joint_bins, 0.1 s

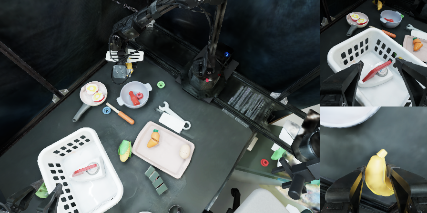R joints -57 8 28 -1 56 -91, 280 -288 43, -2 -3 -100, 81 58 -4, 31. L joints 13 -45 68 87 9 -102, 103 187 190, 36 -85 -39, -87 -46 18, 52. Camera -120 -12 707, 24 -30 -92, -77 -63 0

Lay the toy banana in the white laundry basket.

132 122 128 125 129 140 84 130 130 126 126 124 133 222
